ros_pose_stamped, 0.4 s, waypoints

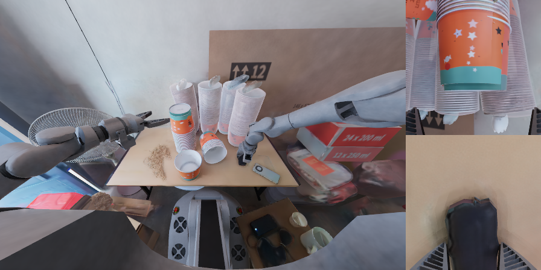R 402 -254 24, 27 -8 -96, 27 96 -1, 55. L 383 258 392, 84 -48 -26, 50 87 1, 119. Base. Camera -110 22 708, 74 2 -67, 1 -100 -1
right_pose: {position: {x: 0.4024, y: -0.2545, z: 0.0239}, orientation: {x: 0.134, y: 0.981, z: -0.023, w: 0.141}}
right_gripper: {position: 0.0552}
left_pose: {position: {x: 0.3834, y: 0.2582, z: 0.3921}, orientation: {x: 0.209, y: 0.766, z: -0.152, w: 0.588}}
left_gripper: {position: 0.1191}
base: {forward: 0.0000, left: 0.0000, turn_left: 0.000}

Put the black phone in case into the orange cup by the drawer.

right_pose: {position: {x: 0.3140, y: -0.1949, z: 0.1223}, orientation: {x: 0.274, y: 0.959, z: -0.045, w: 0.052}}
right_gripper: {position: 0.0448}
left_pose: {position: {x: 0.3835, y: 0.2582, z: 0.3921}, orientation: {x: 0.208, y: 0.766, z: -0.153, w: 0.588}}
left_gripper: {position: 0.1200}
